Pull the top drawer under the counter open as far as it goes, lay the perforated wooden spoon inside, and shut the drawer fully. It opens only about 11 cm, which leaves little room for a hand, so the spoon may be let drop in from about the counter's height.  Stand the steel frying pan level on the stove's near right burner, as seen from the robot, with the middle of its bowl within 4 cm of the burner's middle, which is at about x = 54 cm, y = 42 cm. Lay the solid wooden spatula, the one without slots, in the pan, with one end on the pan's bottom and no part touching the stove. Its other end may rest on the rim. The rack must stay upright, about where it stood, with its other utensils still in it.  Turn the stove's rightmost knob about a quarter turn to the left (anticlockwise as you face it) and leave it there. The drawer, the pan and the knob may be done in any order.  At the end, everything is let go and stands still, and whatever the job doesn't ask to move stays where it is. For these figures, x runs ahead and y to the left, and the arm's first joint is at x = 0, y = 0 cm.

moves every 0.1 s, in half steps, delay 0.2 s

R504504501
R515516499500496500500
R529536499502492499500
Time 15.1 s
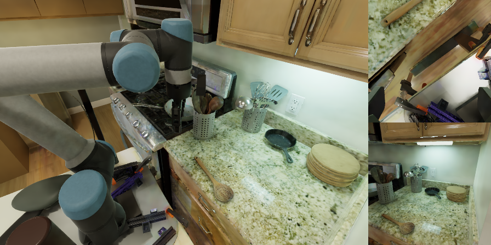C537 R495590366500600502489502401085

R545560495504488499500
R563588491503484497500
R576614487505478496500
R584638480505474496500
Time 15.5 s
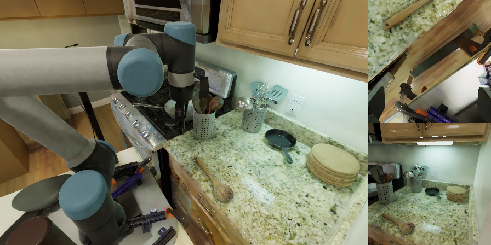C537 R498593366501600502492502400085

R586660473504470494500
R583676465504466494500
R574690458506462492500
R564696451506460492500
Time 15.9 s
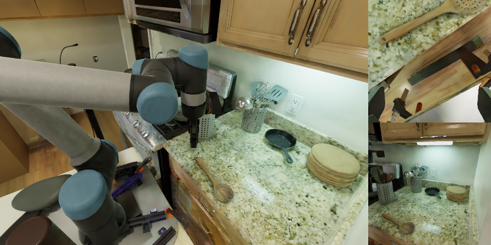C537 R508607364503600504502504400085

R548700448505458490500
R529698443504458488500
R512692441502458489500
R493682443502458487500
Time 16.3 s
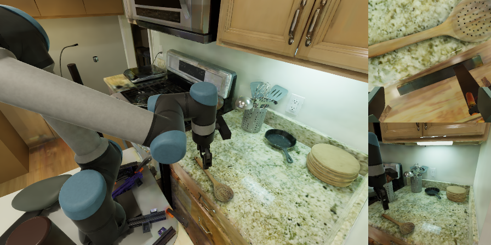C537 R517630359506600507519506402085

R477668445502458487500
R464650449500460487500
R453632455500462487500
R447612461500464487500
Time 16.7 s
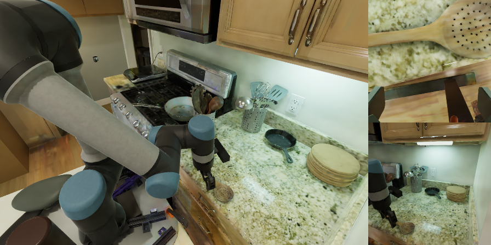C537 R519652352511599510536505407085

R442594467499468490500
R442576473499472490500
R447560480497476492500
R454544484498480494500
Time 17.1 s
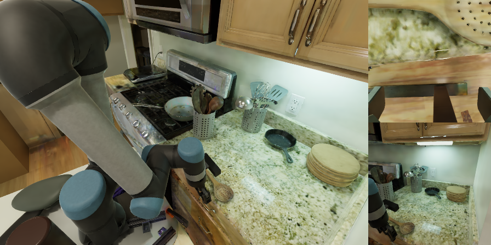C537 R513667347515598512551502414085

R464530489499486496500
R475520494499490498500
R482512498
R487508500
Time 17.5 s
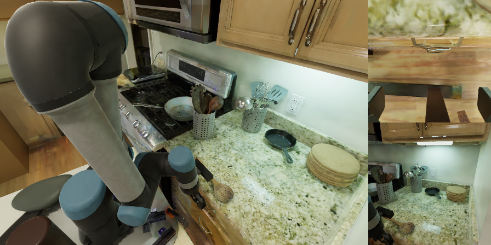C537 R509671345517598512557500418085

R489506499
R492504501
R494504500
R496502499
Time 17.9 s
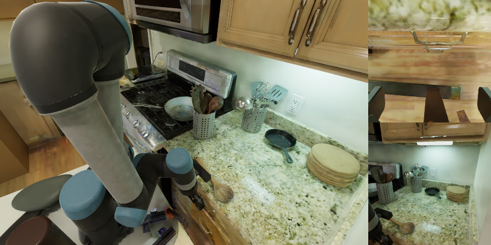C537 R508672345517598512559499419085

hold
hold
hold
hold
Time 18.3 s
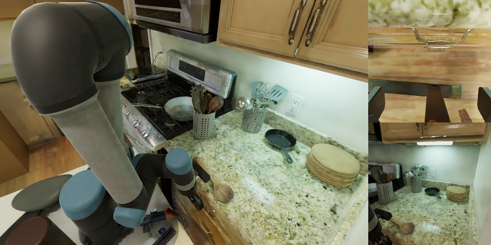C537 R507673345517598512559500419085

R508508506503500497460
R517514511506500492460
R525522517509500489460
R531526521510500486490
R525522517509500489460
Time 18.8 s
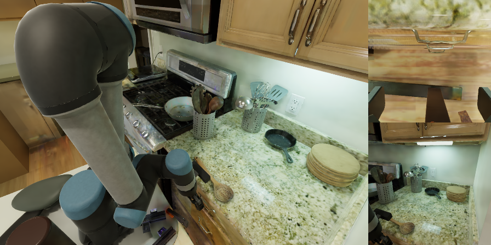C537 R507673345518598513559500419079

R525524519510500486460
R525526519510502486460
R525528519511502483460
R527528518511502483464
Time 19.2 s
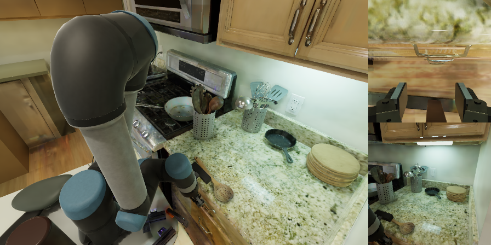C537 R511676348523596517559500420040

R525528517511500483477
R520520514509500489491
R517520513509500489495
R517518511509500489500
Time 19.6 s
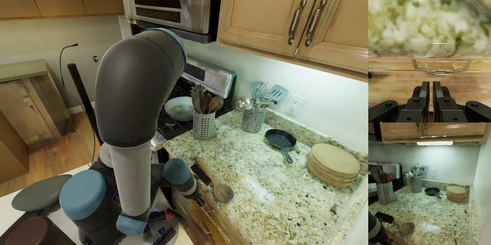C537 R514680350530593522559500419001

R517518511509500489500
R516518509509500489500
R514518510507500489499
R513516508507500489499
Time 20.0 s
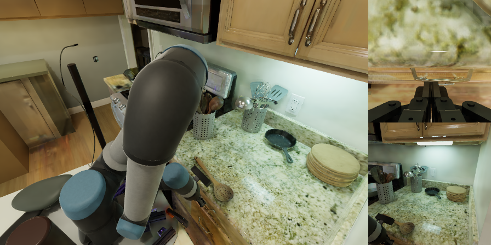C537 R516682351533591525559500419001

R513516508505500490499
R513514506505500490499
R513512506506500492499
R512510504506500492499
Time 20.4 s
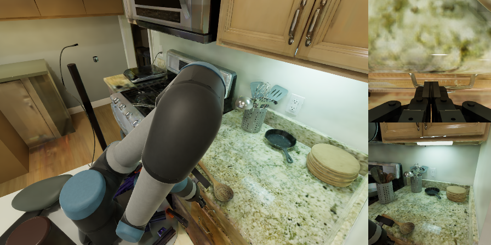C537 R517684352537589527559500419001

R510510505504500494499
R510510503504500494499
R510508503
R507508502
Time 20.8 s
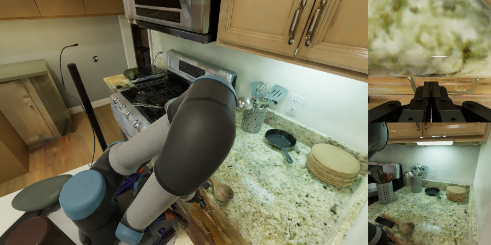C537 R518685353540587529559500419001

R507508502502500495499
R507508502
R507508502
R507508502502500495499
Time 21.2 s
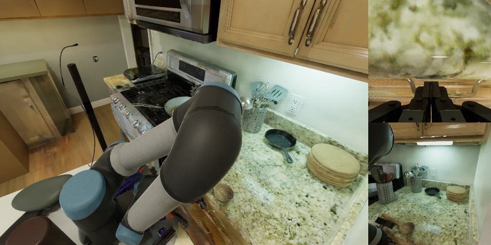C537 R518686353541586530559501419001

R507508502
R507508502
R507508502502500495499
R507508502
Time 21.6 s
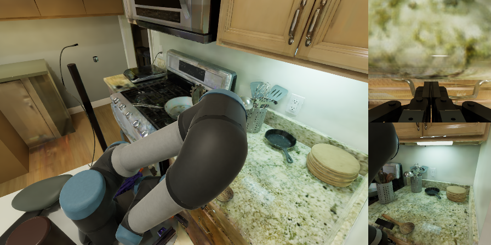C537 R519687354542585531559501419001

R506506500
R506504500
R504502501
R504502499
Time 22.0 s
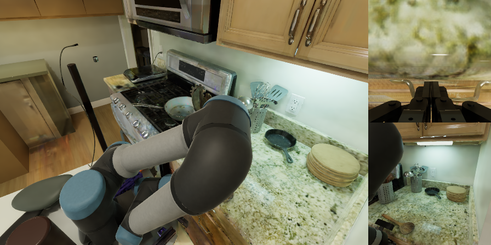C537 R519688354543584532559501419001

R504502499
hold
hold
hold
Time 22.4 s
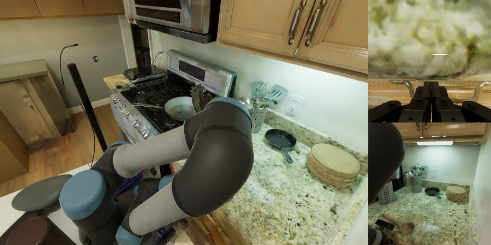C537 R519689354543584532559500419001

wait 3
R503504501
R506510504
R506510504
R504510505
R501508504
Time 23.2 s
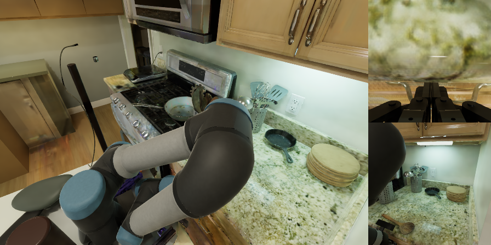C537 R520689354544584532559500419001

R499508503
R498506501
R496506499
R495506498
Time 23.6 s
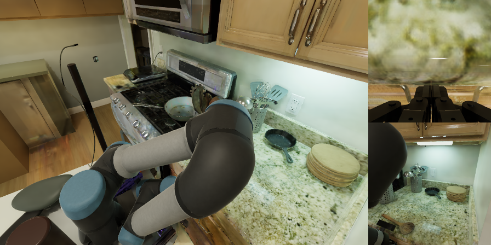C537 R521690354544584532559500419001

R492506496498500501499
R487504492496500506499
R481504487491500511499
R473504484489500517499
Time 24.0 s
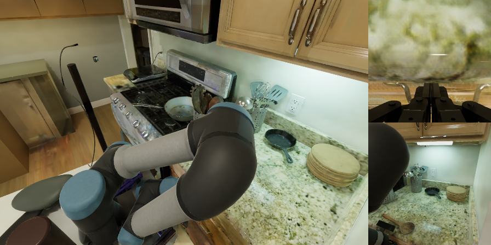C537 R521691354544584532559500419001

R470502481486500520499
R465500478484500522499
R463500477484500522499
R460500476482500523499
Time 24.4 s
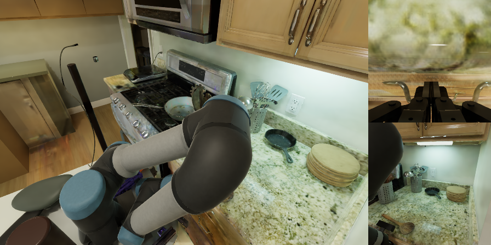C537 R519691352540587529559500419001

R459500474482500523499
R459500474482500523499
R459500474484500522499
R457502472485500524499
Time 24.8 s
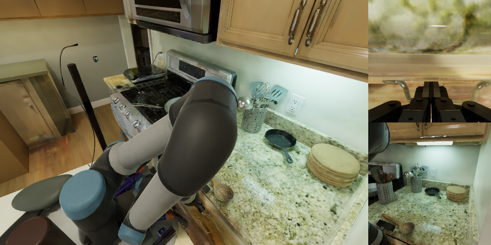C537 R515690350532592523559499419001

R455502473485500524499
R454502471484500522499
R460502476486500520499
R461502478487500519499
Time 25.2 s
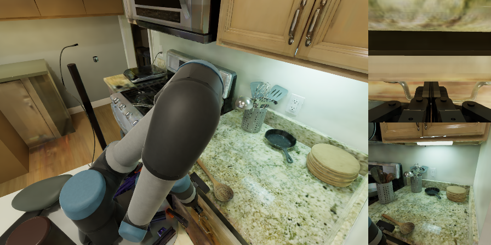C537 R511690346524595518559500419001

R463500479487500517499
R464500481487500517499
R467500484488500515499
R470502485490500514499
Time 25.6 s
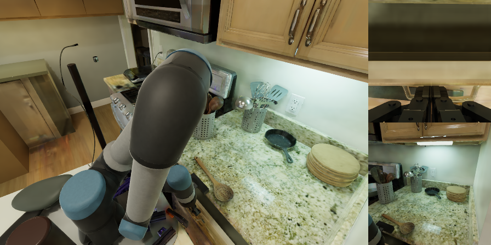C537 R507690344517598512559500419001

R474502486492500513499
R475502488492500513499
R477502489493500511499
R477500489493500511499
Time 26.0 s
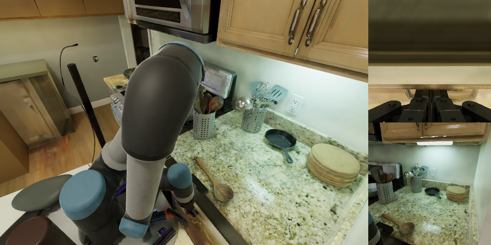C537 R504691341512599508559499419001

R480500490493500511499
R480500492494500508499
R483500493494500508499
R484500495496500506499
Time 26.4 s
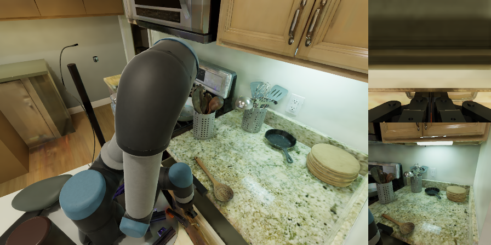C537 R502691340508600505559500419001

R485500494496500506499
R486500496
R488500496
R488500496498500505499
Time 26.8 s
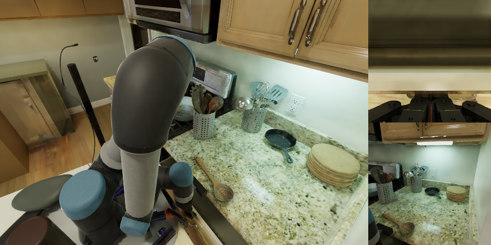C537 R501691339506600503559500419001

R488500496
R485500494
R486500496498500505499
R486500496
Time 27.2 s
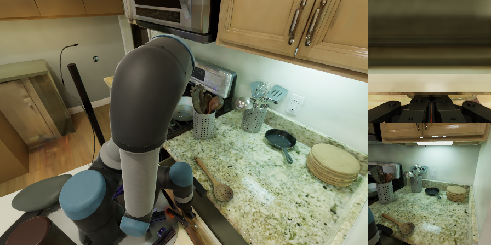C537 R500691338504600503559500419001

R485500494
R485500494498500505499
R485500494
R488500496
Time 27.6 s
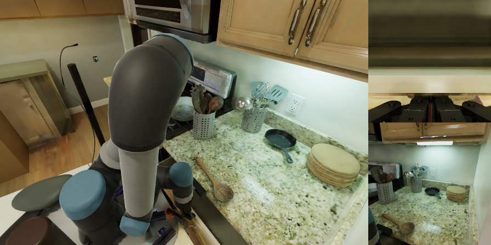C537 R499691338503600502559500419001

R489500498
R491500499
R491498499
R491498499
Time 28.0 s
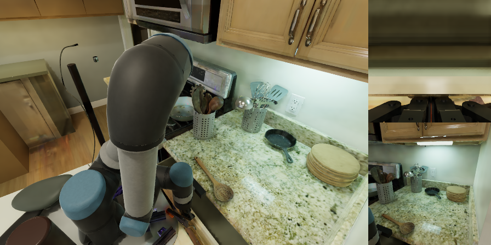C537 R498691337502600501559500419001

R500500500
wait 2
R500498500
R500496500
R501494502
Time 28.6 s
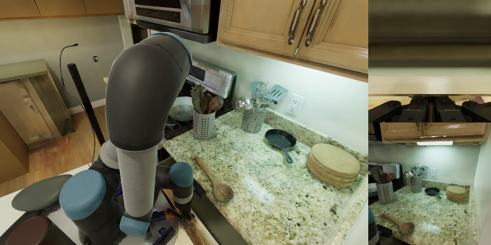C537 R498691337502600501559500419001

R501494502
R501496502
R501496502
hold
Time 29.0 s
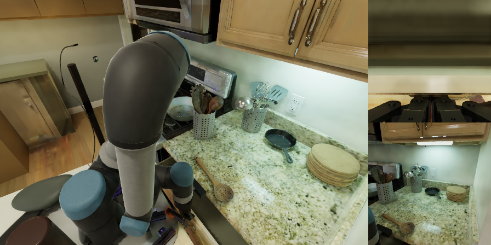C537 R498690337501600501559500419001

hold
hold
hold
hold
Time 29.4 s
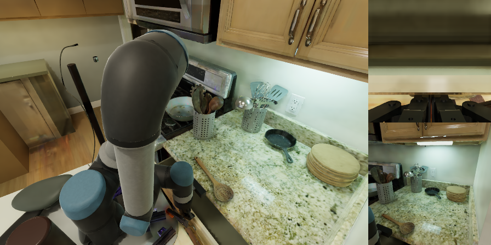C537 R498690337501600501559500419001

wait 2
R499482498
R499462498
R499420498
R500382500498500501499
R502356512498516501540
R506340523498530501540
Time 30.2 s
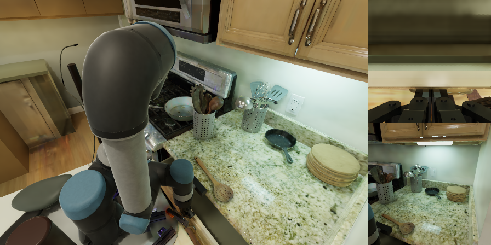C537 R498686337501600501559500419001

R507336544500544500540
R508338561500554500540
R511354575500558500532
R513368580500558500518
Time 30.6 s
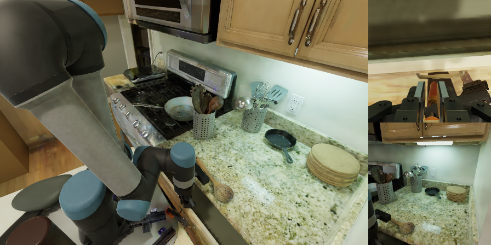C537 R499668340501600500550500414020

R509404564500544500505
R507438544500530500500
R504464524500516500500
R502482512500508500500
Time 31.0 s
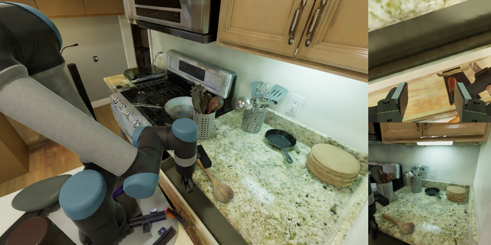C537 R501651349501600500528500404045

R502492506
R501496502
hold
hold
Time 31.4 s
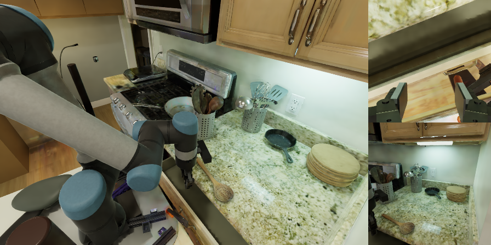C537 R501649351501600500525500403045

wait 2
R502502499500502500500
R505502502500506500500
R508502506500512500500
R514502510500520500500
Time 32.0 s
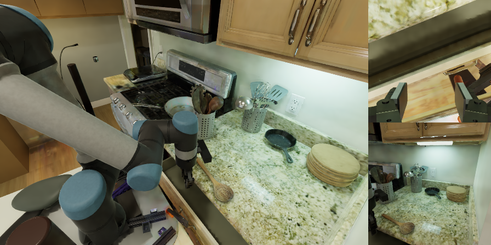C537 R501649351501600500524500403045

R520502514501530502500
R524502521501538502500
R530502526501546502500
R534504531500552500500
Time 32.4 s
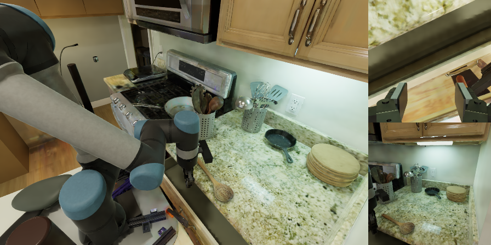C537 R502649352501600500517500401045

R538506536500560500500
R541508539502564499500
R542510543502570499500
R543512546502572499500
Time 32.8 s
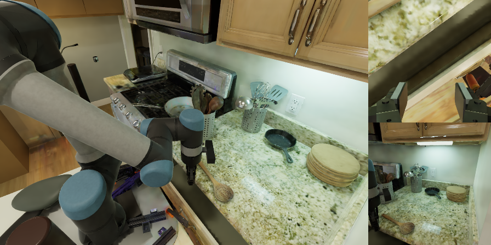C537 R506649355501600500496500400045

R545514550501574502500
R543516553501576502500
R544520555501576502500
R542522555501576502500
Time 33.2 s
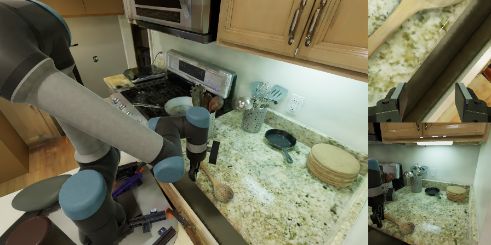C537 R511650360501600500467500406045

R540524556500574500500
R538524555500570500500
R533524554500568500500
R530524551500562500500
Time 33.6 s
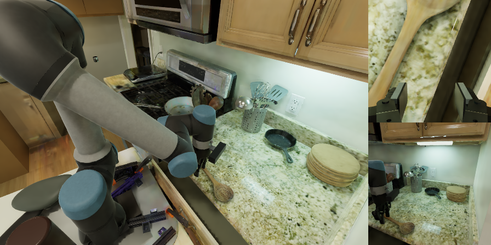C537 R516652367500600500439500421045

R527524548500558500500
R523522543501550502500
R519520538501542502500
R515516531501534502500
